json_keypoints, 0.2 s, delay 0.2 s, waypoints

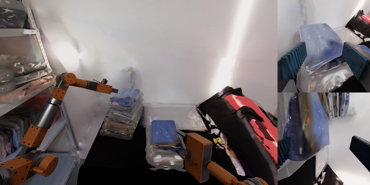R 524 -197 136, 90 35 -28, 30 -2 95, 88. L 776 160 300, 64 -60 -48, -63 -77 12, 57. Base. Camera 49 -3 632, 90 0 -43, 0 -100 0
{"right": {"points": [416.4, -239.2, 169.3, 507.5, -196.1, 84.8, 540.3, -198.7, 187.4]}, "left": {"points": [699.4, 232.2, 356.6, 752.3, 130.6, 304.3, 800.5, 189.5, 294.7]}, "base": [0.0, 0.0, 0.000]}

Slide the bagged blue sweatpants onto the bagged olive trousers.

{"right": {"points": [405.5, -242.6, 171.2, 496.5, -200.4, 85.9, 529.7, -202.7, 188.7]}, "left": {"points": [692.3, 237.4, 363.5, 741.7, 131.8, 312.3, 795.6, 197.2, 300.8]}, "base": [-0.1, -0.1, 0.001]}
